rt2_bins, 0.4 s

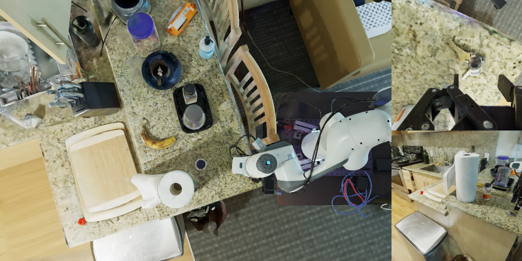R 402 122 64, 9 5 -99, -65 76 -2, 59. Camera 620 136 1557, 0 -12 -99, -100 -1 1

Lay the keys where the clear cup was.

0 128 128 145 129 128 129 80
